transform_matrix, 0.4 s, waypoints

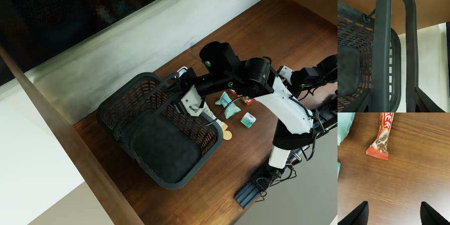R 217 -2 164, 45 9 -89, 20 -98 1, 48. L 379 501 444, 55 63 -55, 65 9 76, 42. Camera 121 720 1011, 35 -28 -89, -64 -77 -1
right matrix: 0.871 0.204 0.447 0.217 0.186 -0.979 0.086 -0.002 0.455 0.008 -0.891 0.164; gripper: 0.048
left matrix: -0.527 0.646 0.552 0.379 0.771 0.090 0.631 0.501 0.357 0.758 -0.545 0.444; gripper: 0.042

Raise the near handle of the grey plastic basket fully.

right matrix: 0.873 0.202 0.444 0.217 0.182 -0.979 0.086 -0.002 0.453 0.006 -0.892 0.164; gripper: 0.049
left matrix: -0.548 0.624 0.557 0.379 0.755 0.082 0.651 0.500 0.361 0.777 -0.516 0.452
